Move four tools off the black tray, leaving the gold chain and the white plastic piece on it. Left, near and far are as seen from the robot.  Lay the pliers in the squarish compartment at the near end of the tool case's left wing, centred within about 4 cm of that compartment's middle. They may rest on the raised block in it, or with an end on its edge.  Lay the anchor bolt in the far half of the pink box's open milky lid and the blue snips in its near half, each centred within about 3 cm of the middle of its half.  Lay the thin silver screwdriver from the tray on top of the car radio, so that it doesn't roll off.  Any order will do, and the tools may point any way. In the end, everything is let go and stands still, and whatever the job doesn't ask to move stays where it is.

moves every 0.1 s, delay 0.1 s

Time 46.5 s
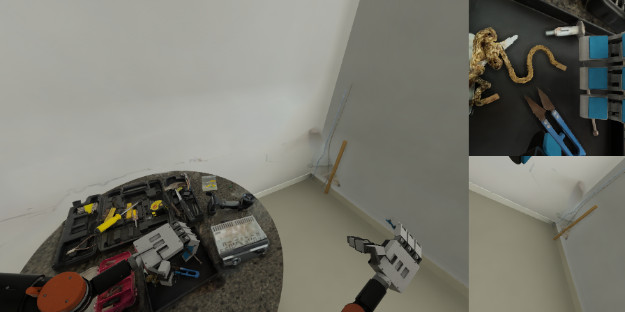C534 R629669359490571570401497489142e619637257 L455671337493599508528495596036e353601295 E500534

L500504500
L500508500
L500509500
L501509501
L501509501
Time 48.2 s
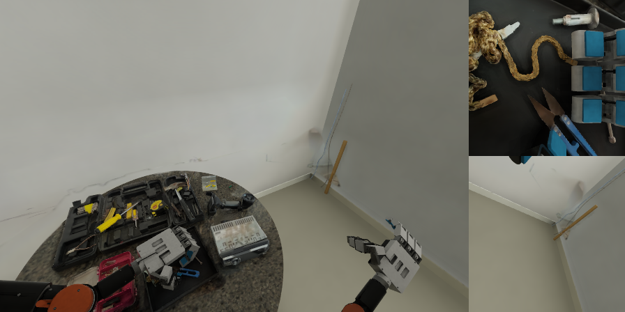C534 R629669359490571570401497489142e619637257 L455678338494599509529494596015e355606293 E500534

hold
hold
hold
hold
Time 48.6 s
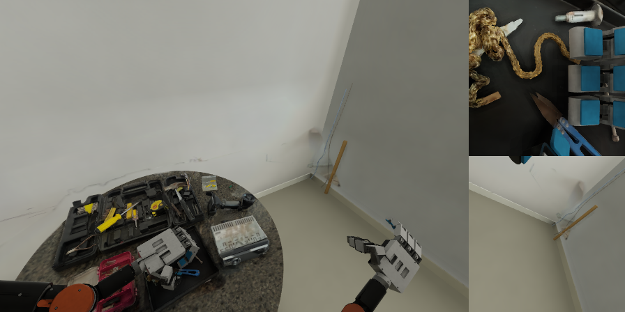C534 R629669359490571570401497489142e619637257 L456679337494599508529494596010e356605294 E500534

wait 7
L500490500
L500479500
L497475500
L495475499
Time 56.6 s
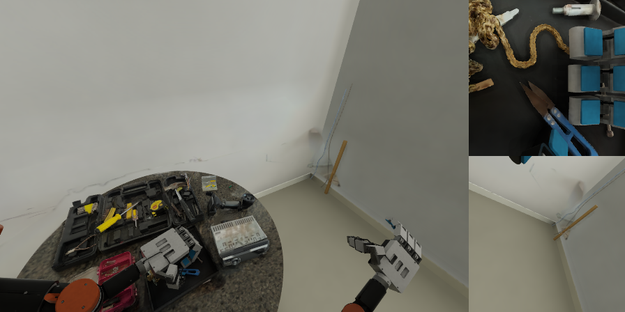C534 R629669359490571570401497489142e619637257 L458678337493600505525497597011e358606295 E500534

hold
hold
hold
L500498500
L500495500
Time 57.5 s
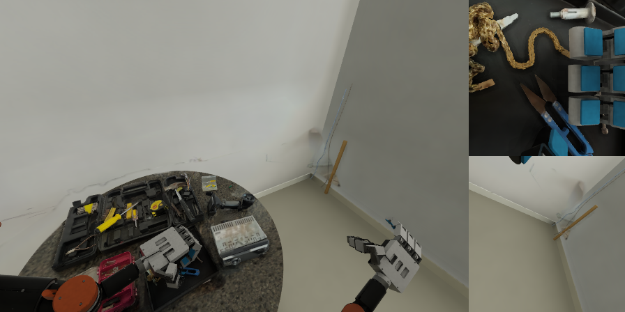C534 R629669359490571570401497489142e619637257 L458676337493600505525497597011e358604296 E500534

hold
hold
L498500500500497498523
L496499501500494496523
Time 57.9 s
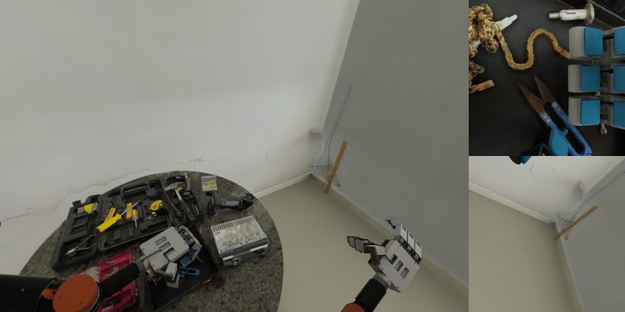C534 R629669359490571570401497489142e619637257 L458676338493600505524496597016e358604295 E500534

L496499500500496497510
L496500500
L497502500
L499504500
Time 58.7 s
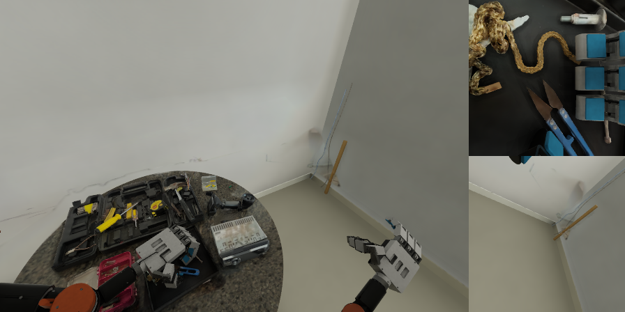C534 R629669359490571570401497489142e619637257 L456677338496600505520496598022e357607293 E500534

L500502500
L500503500
L500503500500500500494
L500503500500500500494
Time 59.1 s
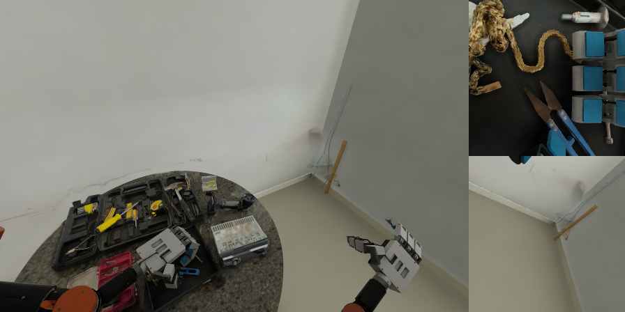C534 R629669359490571570401497489142e619637257 L457678338497600505520495598016e358607294 E500534

L500503500
L500502500
L500500500
L500500500
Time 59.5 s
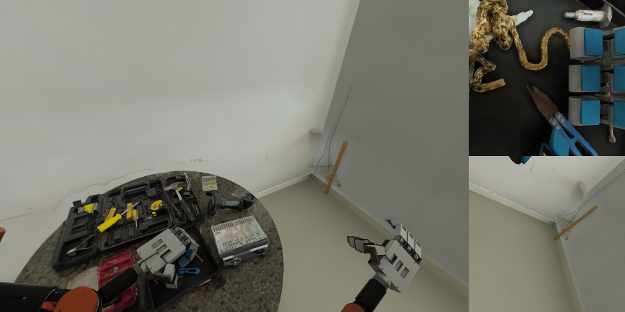C534 R629669359490571570401497489142e619637257 L457678338497600505520495598011e358607294 E500534

L500498501
L500494500
L500498500e499499500
L500500500
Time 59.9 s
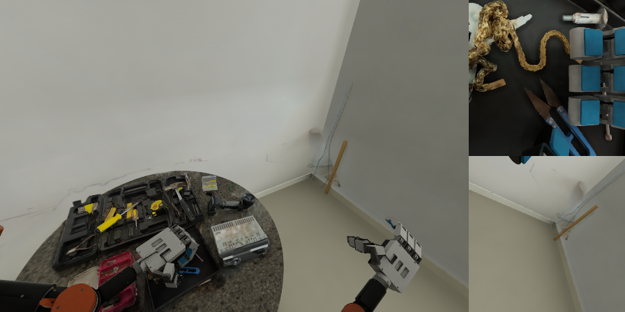C534 R629669359490571570401497489142e619637257 L457677338496600505520496598011e358606294 E500534

hold
hold
L500498500500500500517
L500497500500500500517
L501497501496500499509
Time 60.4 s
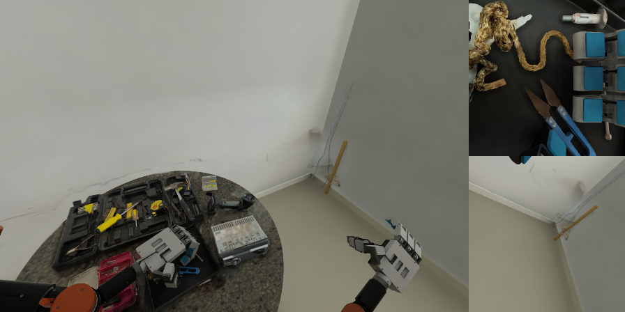C534 R629669359490571570401497489142e619637257 L457677338496600505520496598022e358606295 E500534

L503498502492500498500
L502499502496500499500
L501501501
L500503500
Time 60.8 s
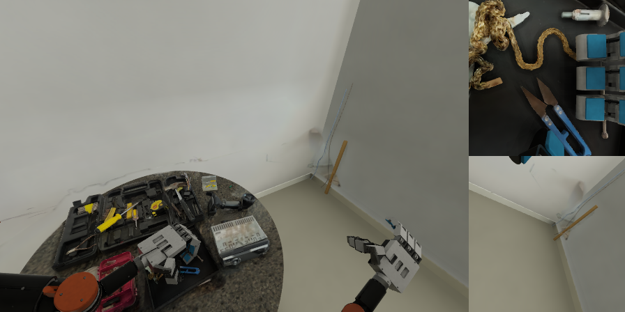C534 R629669359490571570401497489142e619637257 L457676338498600499520502598027e358604296 E500534

L500502500
L500502500500500499494
L500502499500500499494
L500502498500500500495e503498503
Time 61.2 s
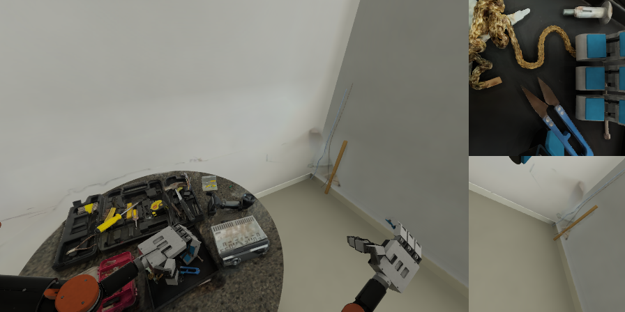C534 R629669359490571570401497489142e619637257 L457677338498600499520502598023e358604295 E500534

L500502499e503497504
L500502500
L500501499
hold
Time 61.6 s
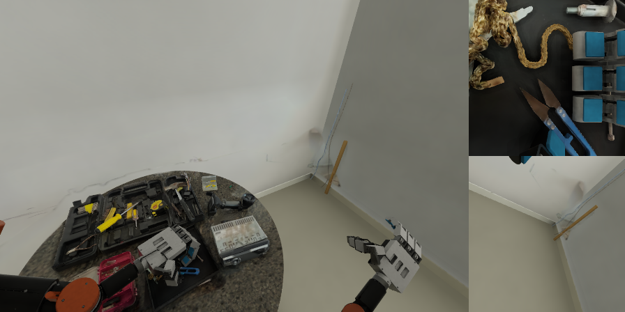C534 R629669359490571570401497489142e619637257 L457678338498600499520502598018e359604296 E500534

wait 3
L500501500500500503500
L500501500500500505500
L500500501
L500501500
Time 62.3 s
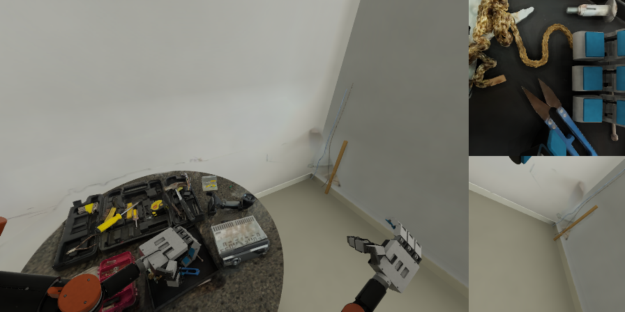C533 R627668361489571570401497488142e619636259 L456677338494600499518502598018e359602296 E500534

hold
hold
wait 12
L500501499500500500495
L500501499500500500495
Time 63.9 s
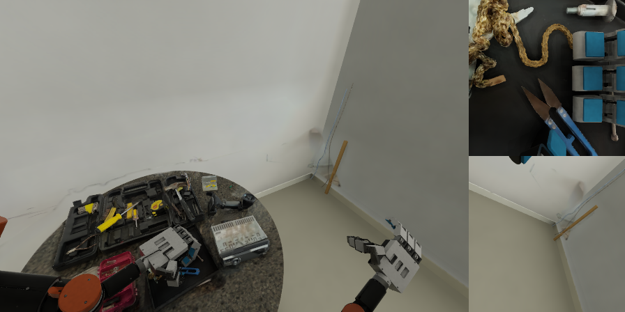C533 R627668361489571570401497488142e619636259 L456677338494600499518502598016e359602296 E500534

L499501499
hold
hold
hold
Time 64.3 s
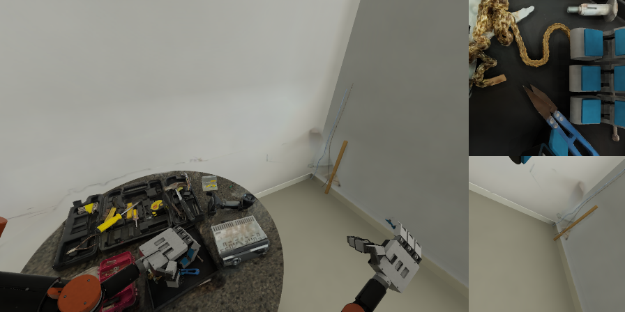C533 R627668361489571570401497488142e619636259 L456678338494600499518502598012e359602296 E500534

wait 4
L500499499
L500497499
L500496500
L500496501
L500496500
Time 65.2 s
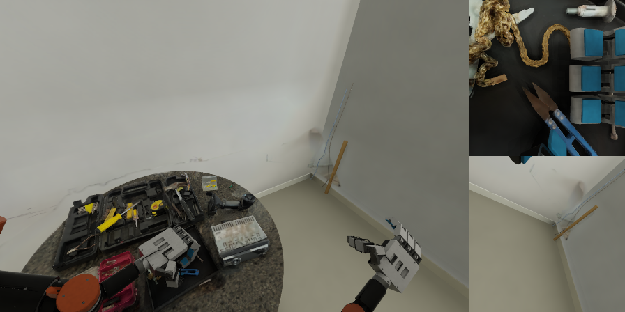C533 R627668361489571570401497488142e619636259 L456677338494600499518502598013e359602297 E500534

L500496500
L500498500
hold
hold
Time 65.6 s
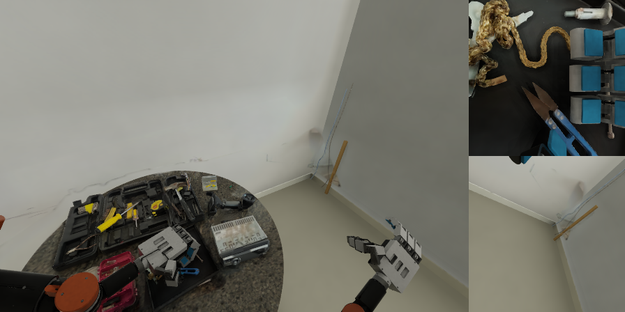C533 R627668361489571570401497488142e619636259 L456676338494600499518502598013e358600297 E500534

hold
L501490500
L500481500
L498479500
L496480499
L489482496501502500500
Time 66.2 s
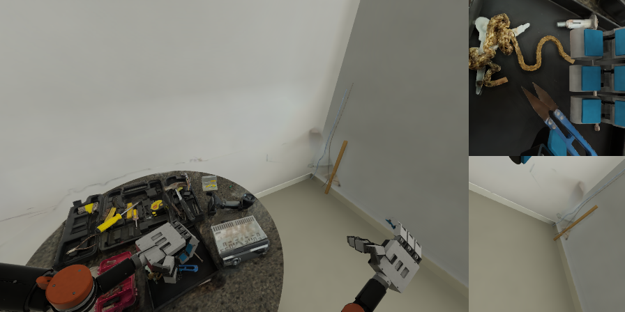C533 R627668361489571570401497488142e619636259 L455669337494600499518502598013e356596298 E500534

L483485493502505499500
L473490489502507499500
L464494486503508499500
L461497485503508499500
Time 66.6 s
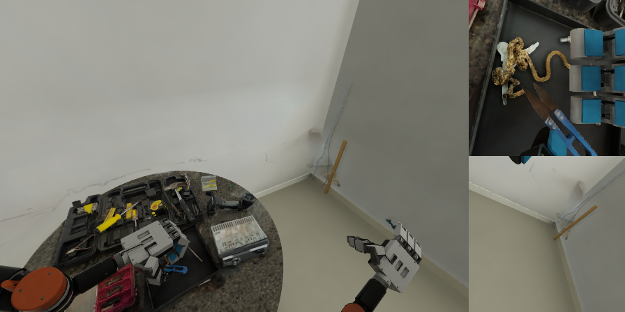C534 R629669359490571570401497489142e619637257 L447664333496600502528499596013e346591296 E500534

L461498485502507500500
L460499485503507500500
L460499484503508499500
L460501484503508500500
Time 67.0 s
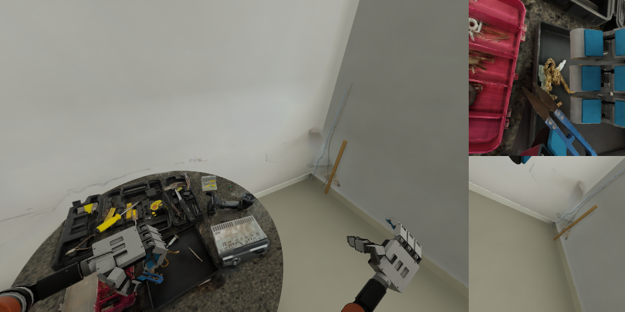C534 R629669359490571570401497489142e619637257 L431662326499600506540495592013e332585285 E500534

L462502485503508500500
L464503485503508500500
L465504486503507500500
L466505487502507499500
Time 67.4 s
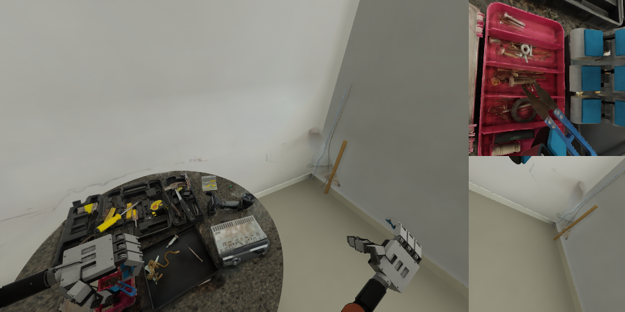C534 R629669359490571570401497489142e619637257 L415663319502599510551490586013e325580279 E500534

L466505486502507499500
L466506486503507500500
L466507486503507500500
L467507486502507499500
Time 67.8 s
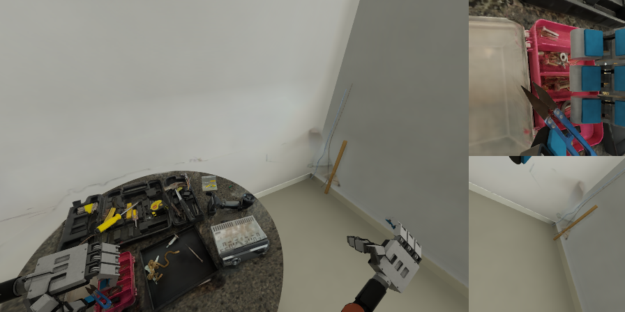C534 R629669359490571570401497489142e619637257 L400664313505599514560486579013e324578277 E500534

L468507486502507499500
L474506488502506500500
L480504491501505500500
L490502496
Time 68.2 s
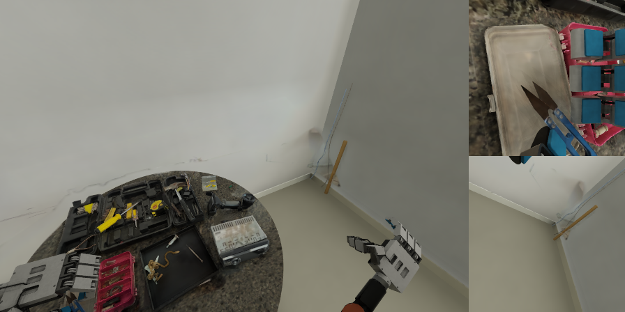C534 R629669359490571570401497489142e619637257 L387667308508598516567483572013e323579276 E500534

L498501499
hold
hold
L499505500501500499500
L498511500
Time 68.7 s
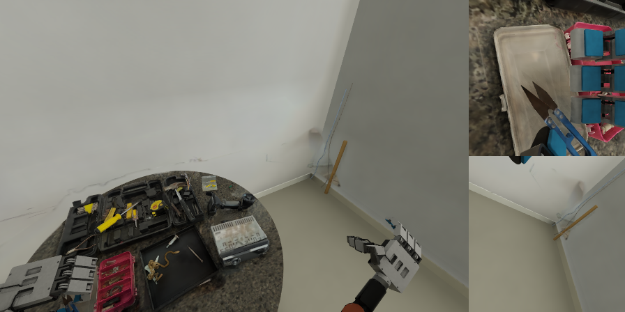C534 R629669359490571570401497489142e619637257 L386668308508598517568482571013e324581277 E500534

L498513500501500499500
L498512500502500498500
L500507499501500499507
L501502499500500500507
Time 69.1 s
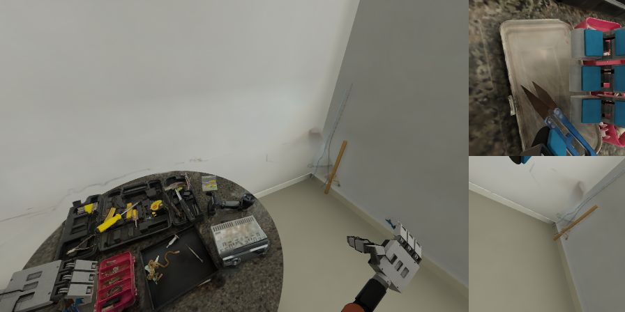C534 R629669359490571570401497489142e619637257 L385672308510598519568479571015e326587277 E500534

hold
hold
hold
hold
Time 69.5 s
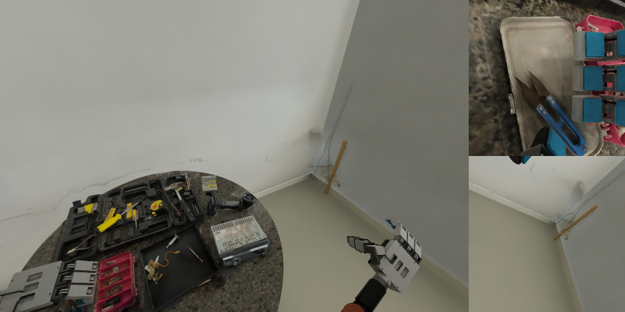C534 R629669359490571570401497489142e619637257 L385673308510598519568479571017e326587277 E500534

L500500500500500500508
L500499500500500500508
L500497500500500500508
L500496500500500500506
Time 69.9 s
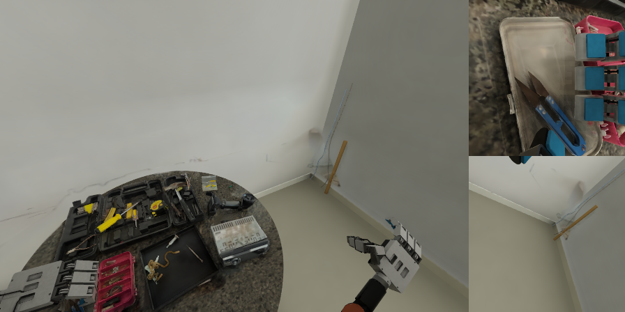C534 R629669359490571570401497489142e619637257 L385672308511598519568479571025e326587277 E500534

L499494500500500500506
L499492500500500500505
L500483500500500500507
L500475500500500500506
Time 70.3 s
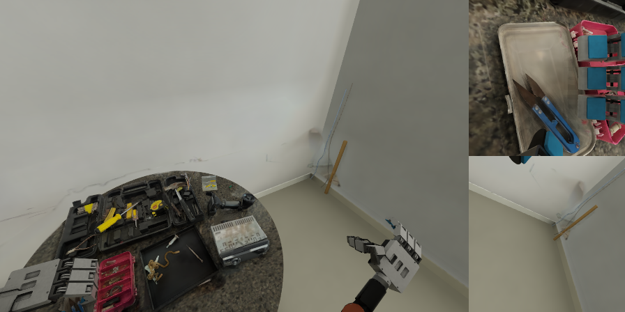C534 R629669359490571570401497489142e619637257 L385669307511598519568479571032e325583277 E500534

L499475501500500500507
L499477501500500500506
L500487501
L500496501
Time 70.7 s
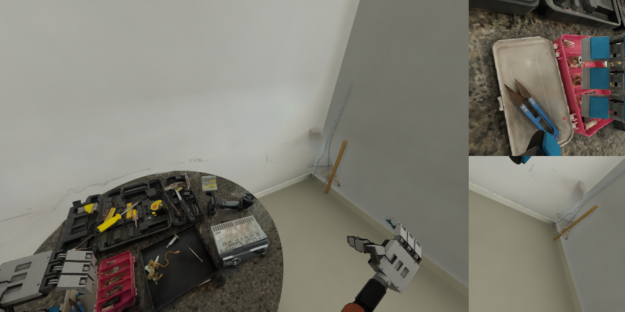C534 R629669359490571570401497489142e619637257 L385659308511598519568479571040e322575274 E500534

hold
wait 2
L511500506500495500500
L523499512501490500500
L534497517501486499500
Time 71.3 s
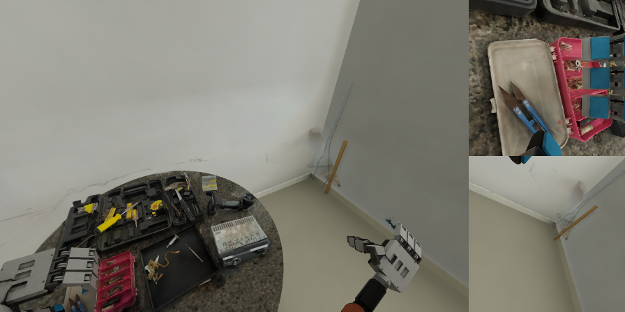C534 R629669359490571570401497489142e619637257 L388659310509598520564479574040e321574274 E500534

L541496522501484498500
L544496522501483498500
L545496522501482498500
L547496521501483497500
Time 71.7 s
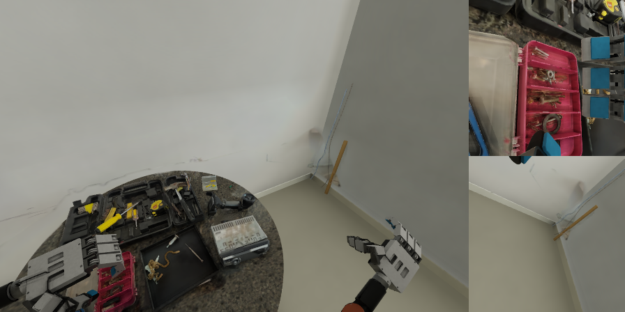C533 R627668361489571570401497488142e619636259 L405657319504597525541476588040e322578273 E500534

L547498521500483497500
L545500521500483498500
L545500519501484497500
L545501519501485497496
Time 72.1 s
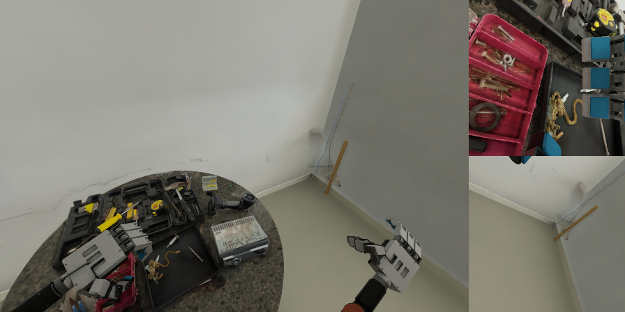C533 R627668361489571570401497488142e619636259 L423657330498596528515473595041e331592278 E500534

L544503518500486498500
L542504519500484498500
L543504519501485498500e559535513
L543506519501485497500e564531510
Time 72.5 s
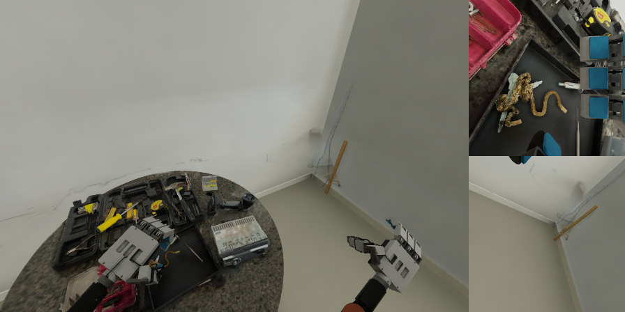C533 R627668361489571570401497488142e619636259 L441659339493596528491471595037e353609287 E500534

L542505519501485498500
L542505518501485498500
L542505518501485498500
L533505515501488499500
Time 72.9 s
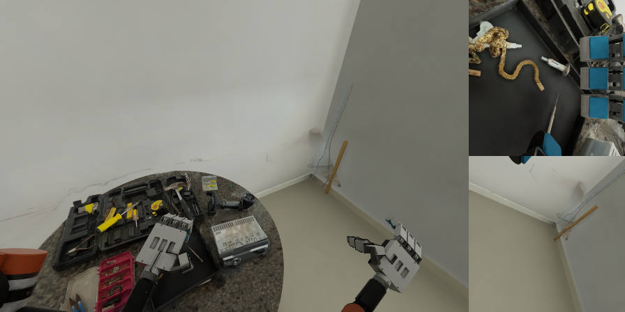C533 R627668361489571570401497488142e619636259 L458661348488595528468469590037e380620287 E500534

L525503510501492499500
L513502505500495499500
L504500500
hold
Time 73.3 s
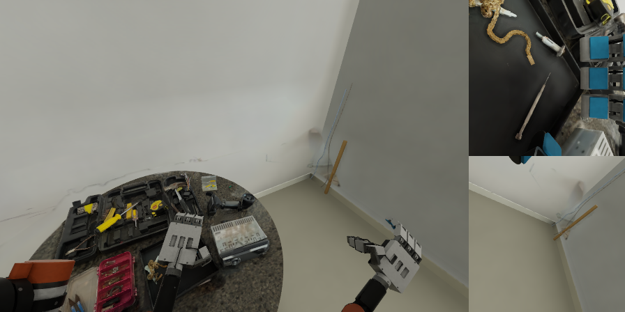C534 R629669359490571570401497489142e619637257 L468664351487595528459469586037e397625284 E500534

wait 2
L502509505501501501500
L503518510503501501500
L502517507
L502515503
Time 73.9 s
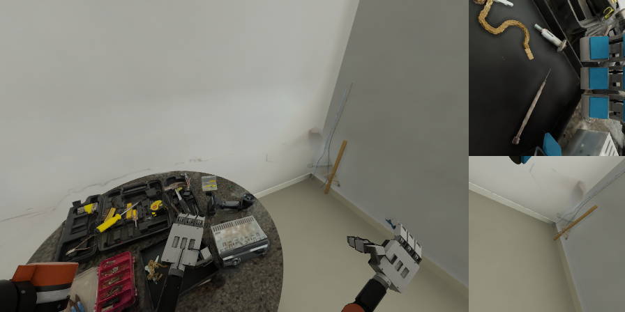C534 R629669359490571570401497489142e619637257 L469669354486594530460467585037e400625283 E500534

L501515502
L500514500
L495508497
L491502494e488507493
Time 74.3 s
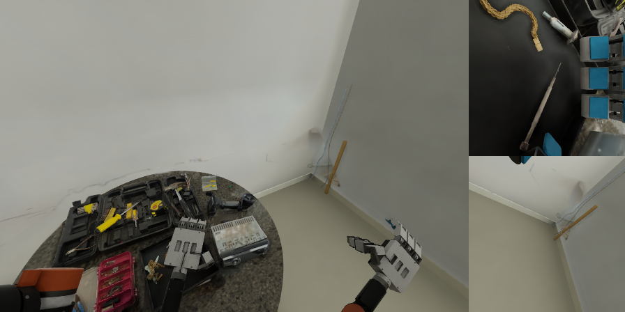C534 R629669359490571570401497489142e619637257 L469674355486594530460467585038e403626280 E500534

L490500493e486508492
L489501493
L489501494
L489501494
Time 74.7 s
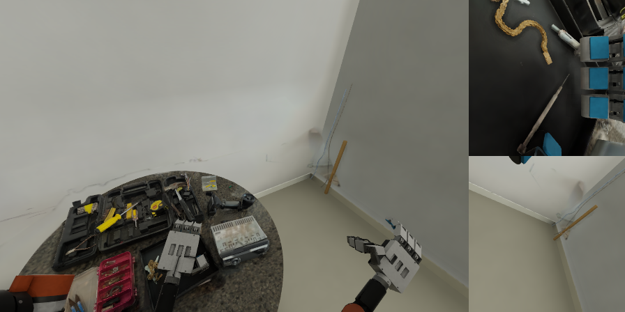C534 R629669359490571570401497489142e619637257 L465674352486594530460467585038e397628278 E500534

L490500493
L490500493
L489500493
L490500494
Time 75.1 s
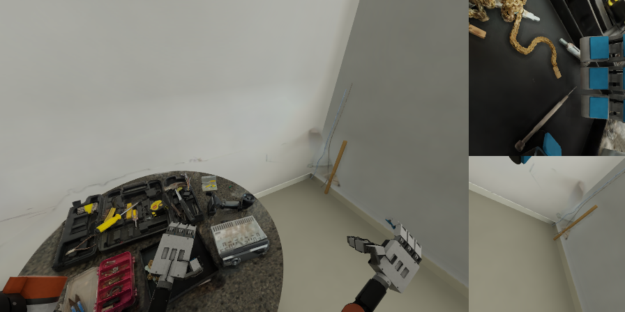C534 R629669359490571570401497489142e619637257 L460674349486594530460467585037e392629278 E500534

L490501494
L489501493
L496493497
L502486501
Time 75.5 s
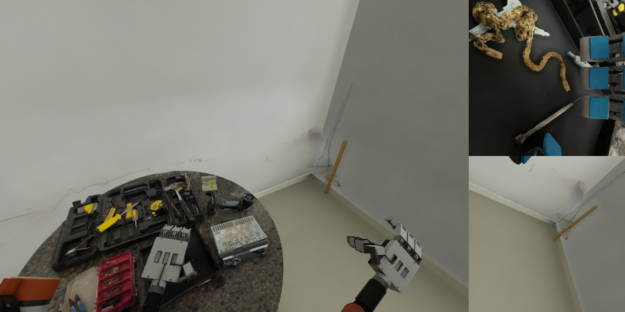C534 R629669359490571570401497489142e619637257 L456674346486594530460467585037e388630278 E500534

L502480501
L501477501
L501487501
L500497500
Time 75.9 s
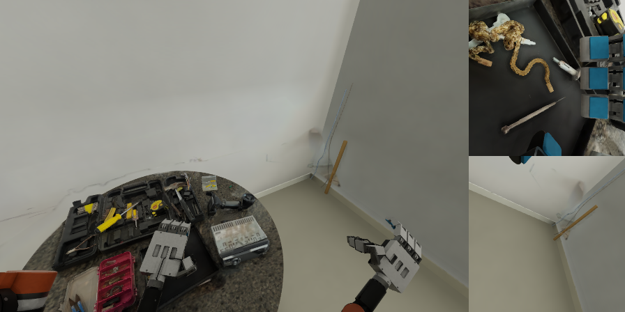C534 R629669359490571570401497489142e619637257 L457666347486594530460467585037e386628280 E500534

hold
hold
hold
L503500492494497498500
L506500484489493496500
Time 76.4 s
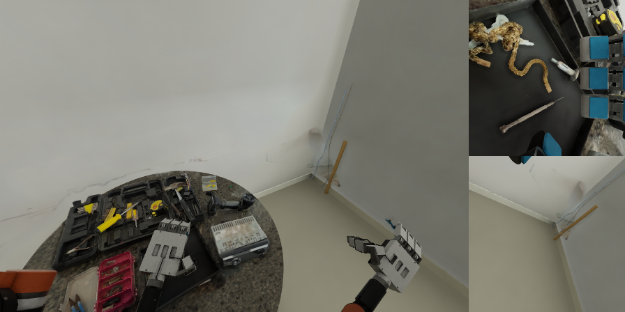C534 R629669359490571570401497489142e619637257 L457666346486595528459468586037e386628280 E500534

L508499482487492495500
L509500481486493495500
L509499481487492494505
L509499480487492494505
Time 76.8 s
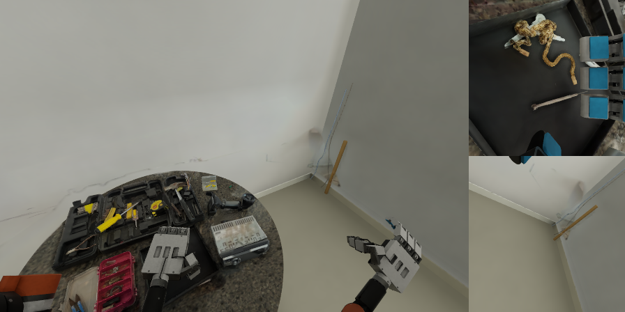C534 R629669359490571570401497489142e619637257 L460666338490599507447489584038e392629278 E500534

L509500481487492494505
L509500481486492494500
L508502484488493495500
L506505487490494496500
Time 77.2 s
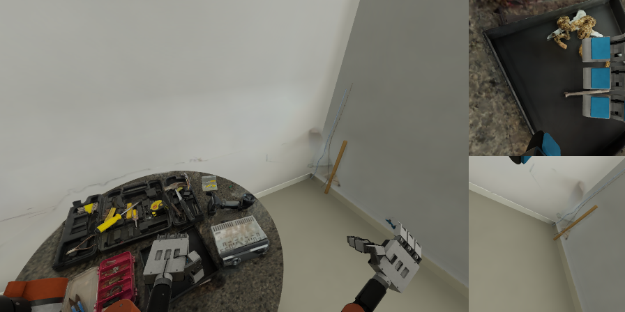C534 R629669359490571570401497489142e619637257 L463667329499599486437510577042e399630276 E500534

L503508492495497498500e505498502
L501510497e500498503
L500506500
hold
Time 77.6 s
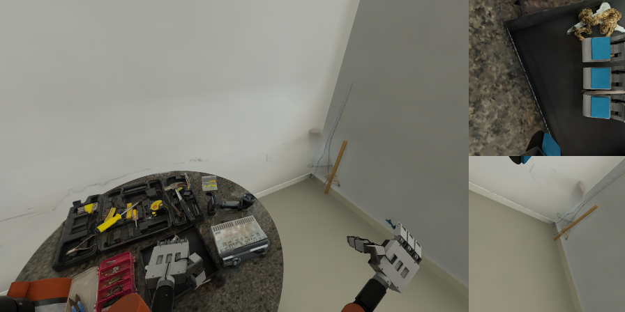C534 R629669359490571570401497489142e619637257 L464670326502598480435517574042e402629275 E500534

hold
hold
L502503500500500499500
L504505500
L502505500
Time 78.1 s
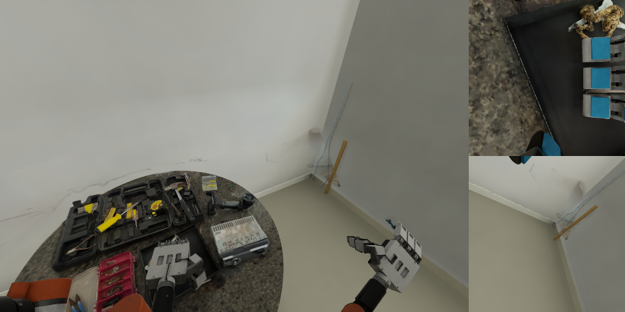C534 R629669359490571570401497489142e619637257 L465671326503598480435517574042e402630275 E500534

L500505500
L500504500
L500503500
L500503500
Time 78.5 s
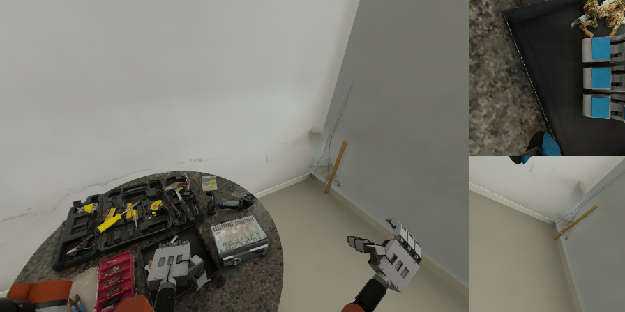C534 R629669359490571570401497489142e619637257 L465673327503598480435517574042e402630274 E500534

L500503500
L500502500
L500502500
L500502500
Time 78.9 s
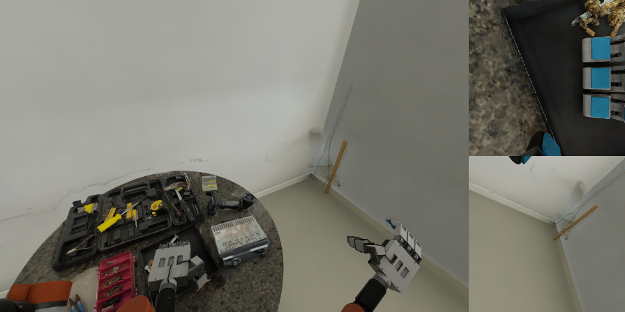C534 R629669359490571570401497489142e619637257 L465674327503598480435517574042e402630274 E500534

L500502499
L500502499
hold
hold
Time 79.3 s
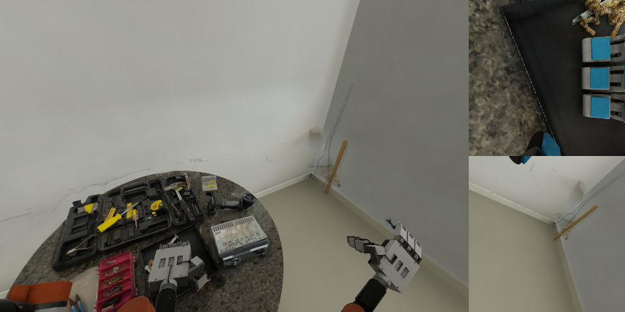C534 R629669359490571570401497489142e619637257 L465674327503598480435517574041e402630274 E500534

hold
hold
hold
L499501500
hold
L498501499
L498501499
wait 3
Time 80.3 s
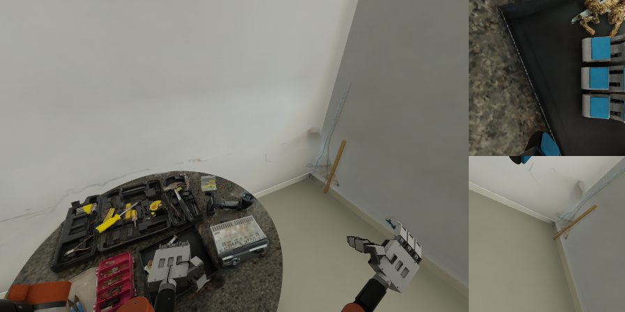C534 R629669358490571570401497489142e619637257 L465674327503598480435517574041e402630274 E500534

B500500506
L500501499499500499505 B500500508
L500501499499500499505 B500500509
B500500508
